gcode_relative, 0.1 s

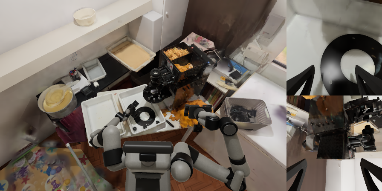R 279 -258 561, 77 -3 -63, 2 100 -2, 89. L 504 98 85, 53 -56 -63, -73 -68 -1, 67. Camera -146 0 1324, 54 4 -84, 3 -100 -2

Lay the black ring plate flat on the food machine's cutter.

T2 G91 G1 X0.8 Y-0.8 Z-1.0 A-0.1 B0.0 C0.6 S68.0
